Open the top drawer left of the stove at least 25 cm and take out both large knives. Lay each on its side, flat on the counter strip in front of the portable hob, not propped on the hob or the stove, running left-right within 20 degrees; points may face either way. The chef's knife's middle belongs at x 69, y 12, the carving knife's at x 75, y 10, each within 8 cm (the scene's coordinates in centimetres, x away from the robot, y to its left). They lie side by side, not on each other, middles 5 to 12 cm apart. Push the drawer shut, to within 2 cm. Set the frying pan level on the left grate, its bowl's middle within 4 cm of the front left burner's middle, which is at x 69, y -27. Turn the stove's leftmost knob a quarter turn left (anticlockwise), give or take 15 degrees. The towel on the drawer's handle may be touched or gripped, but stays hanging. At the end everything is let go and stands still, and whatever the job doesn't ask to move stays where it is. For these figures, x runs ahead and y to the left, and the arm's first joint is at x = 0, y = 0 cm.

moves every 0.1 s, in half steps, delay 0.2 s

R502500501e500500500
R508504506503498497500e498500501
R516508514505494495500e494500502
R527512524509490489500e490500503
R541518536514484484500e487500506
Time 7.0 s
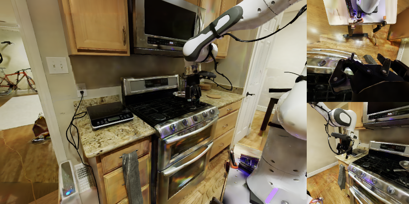C519 R557563418507596471430485430085e609452342

R551522548517480479500e483500507
R557524557520476474500e479500508
R563526564521472471500e478500510
R565526569523468469500e476502511
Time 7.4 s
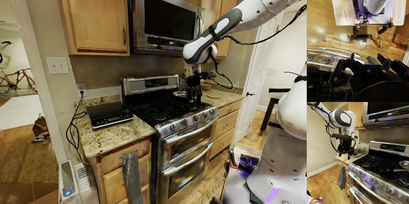C519 R562565422516596477434494425085e608452342

R566524575524462468500e475502513
R566522581524458466500e475502513
R565520584523452465500e475502515
R559518585521448463500e476504519
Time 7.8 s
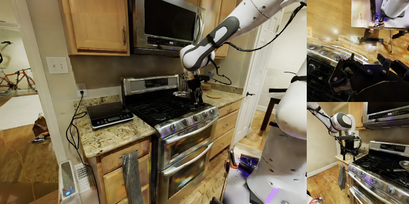C519 R571568433533594492446512416085e604452345

R551518588519444464500e477504521
R540516586517440464500e478506525
R530518585515436465500e480506526
R517520583511432466500e483506528
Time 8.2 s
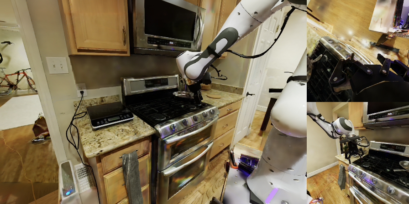C519 R579569446550586512472530409085e600453348

R503522578509428464500e483508530
R491528573505426465500e486508533
R476532565502424468500e489510534
R463540556498422469500e493510535
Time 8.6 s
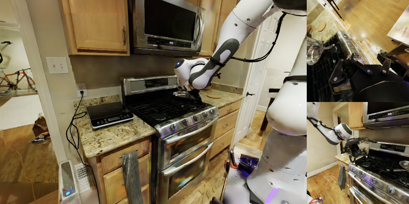C519 R582572460557572539515538409085e597454353

R454544544496420470500e497510536
R444550532493418473500e504510536
R438556517491418474500e508510537
R433560506487418477500e513510538
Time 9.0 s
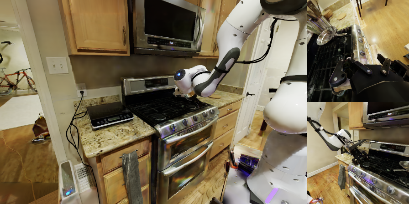C519 R575577469548563561555532423085e596456359

R429562492486420479500e514510538
R426562479486420479500e516510535
R427562468485422481500e517510533
R428560456485424481500e521510532
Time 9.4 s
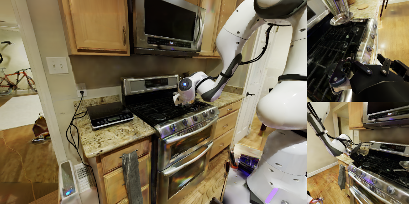C519 R566585470530562572581522446085e597458364

R432558448485426483500e523510529
R436554441486428485500e524510529
R441550437486430487500e526510526
R448544433486434487500e527508524
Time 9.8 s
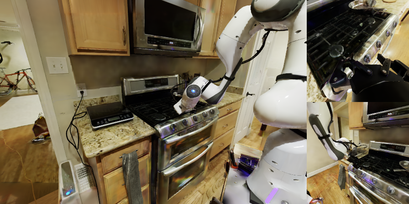C519 R554593465508565576597511480085e599459369

R455538434489438489500e528508519
R461532432489442491500e528508517
R465528435491444490500e527506515
R472524437492450492500e527506513
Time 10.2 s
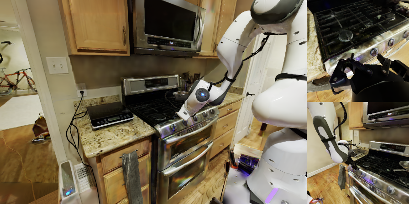C519 R545600456485570570599504516085e603461374

R478520442493454491500e524504510
R483516447494460493500e523504508
R487512454495466495500e520502505
R491508461496472495500e518502503
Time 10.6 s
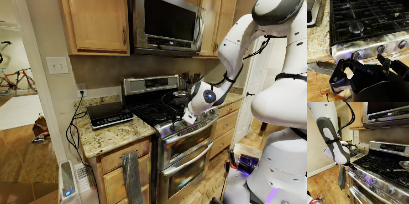C519 R541603449474572564593502537085e606462376

R495504468497478497500e513500501
R497502474497484497500e510500497
R500502479498490499500e505498496
R502500485498494499500
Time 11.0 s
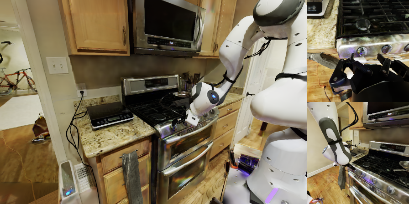C519 R539605444467574559587500549085e608463377

R503500487
R503498489
R503498489
R504498491
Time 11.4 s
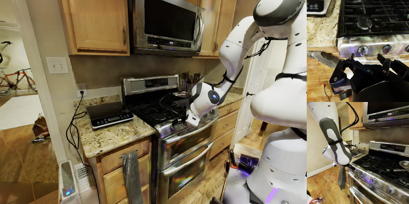C519 R539605444466574558586500550085e608463377

R505498495
R505498496
R504498499
R502496499
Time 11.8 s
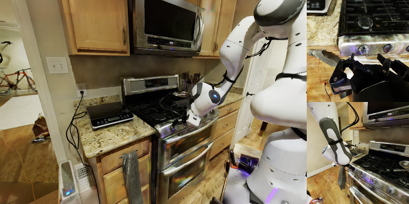C519 R539605443465575557586500552085e609463377

hold
R500496500
hold
hold
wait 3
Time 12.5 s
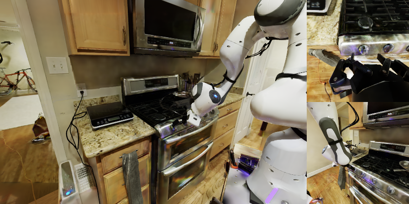C519 R540605442465575557586500552085e609463377

hold
hold
hold
hold
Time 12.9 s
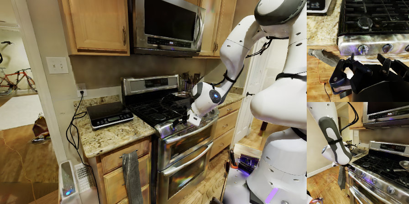C519 R540605443466574557586500551085e608462377

hold
R495512504500498500460
R493522506500498500460
R494524508500498500460
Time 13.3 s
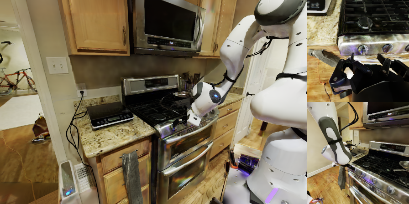C519 R540605442466574557586500551083e608462377

R493532512500500500461e534532549
R492534515500500500471e543538557
R491538519500500500481
R493536519500500500490
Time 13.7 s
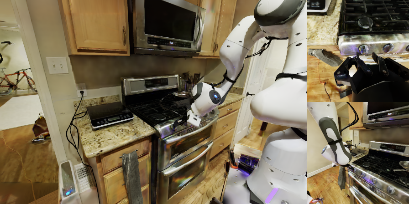C519 R539606442465574557585500552042e609463378

R489532522
R488528524e549546557
R488526526e550546555
R492524523
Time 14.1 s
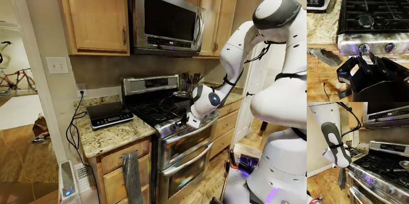C519 R539608443465574557585500553032e612466382

R493522521
R494518516
R494514514
R494512514500504500468
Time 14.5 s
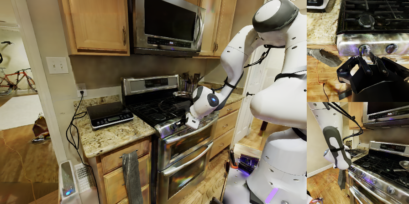C519 R538610444465574557585500553032e615468385

R495510514500504500468
R497510511500502500471
R498510507500500500481
R499508504500498500491
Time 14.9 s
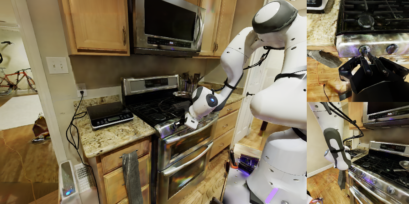C519 R538610445465574558586500551014e616469386

R504506505
R504506507
R504506507
R504506507
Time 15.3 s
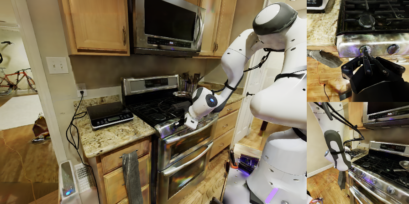C519 R537611445465574557585501552000e618471387

R504506507
R504506507
R504506507
R504506507
R504506507
R504506507
R504506507
R504506507
R504506507
R504506507
R504506507
R507504504501502498532
R509500502501502498532
R508500500502500499529
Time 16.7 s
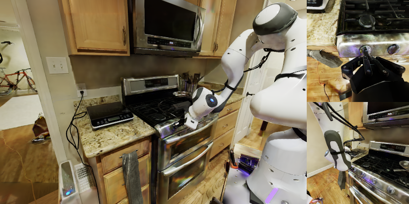C519 R537611445465574557585501552003e618471388

R501500498502500499520e504500501
R495502497500498500510
R494502500
R494502502
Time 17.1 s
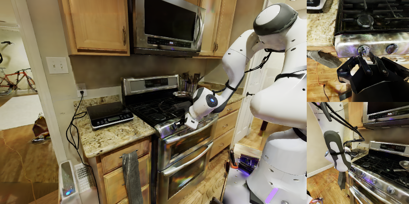C519 R538611446466574558586500551033e619472388

R495502504e515512510
R496502501e512508507
hold
hold
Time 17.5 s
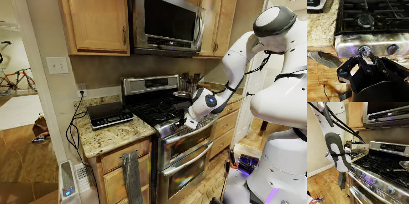C519 R537612447465574557586500551032e621473390

R499498496
R497496497502498499468
R499494496502498499468
R499496498501500498471
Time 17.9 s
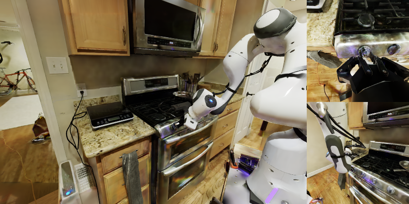C519 R537612447465574557586501551031e622474391

R502496499501500498477
R500496500502500499477
R500496500502500499478
hold
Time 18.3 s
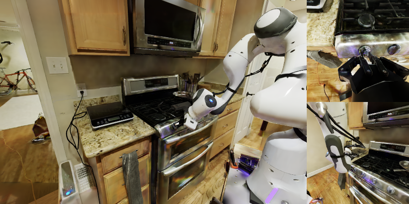C519 R537612446465574557586501552023e622474390

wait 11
R500498500511492487490
R499498502520484474490
R497498505527476463490
R496500507530474459490
R496500507532472458490
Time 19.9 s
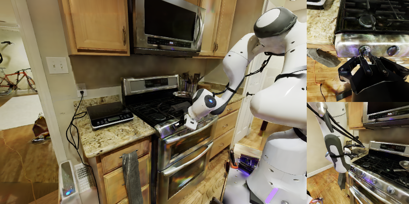C519 R537612446467574558583494555023e621473390

R496500507532472458490
R496500507532472458490
R496500507532472458490
R496500507532472458490
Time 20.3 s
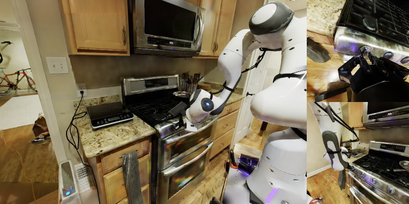C519 R537612446473571565571470563023e613470387

R496500507532472458490
R496500507530472459490
R496500507530472459490
R496500507530472459490
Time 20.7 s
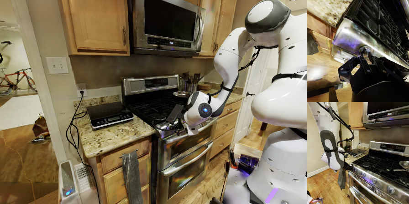C519 R537612447478565573550444566022e605469386

R496500507530472459490
R496500507531472460490
R496500507531472460490
R496500507531472460490
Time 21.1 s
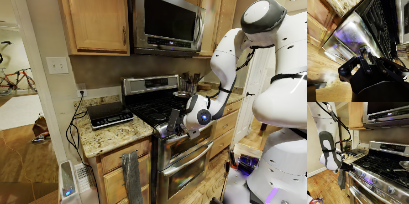C519 R537612447481559578531428562022e601469386

R496502507530470459490
R496502507530470459490
R496502507531468460490
R496502507531468460490
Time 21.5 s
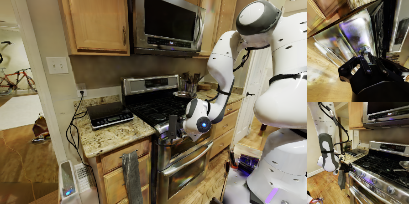C519 R537612447482552584507416554021e597470386

R496502507531468460490
R496502507521476471490
R496502507512484484490
R496502507507488494490
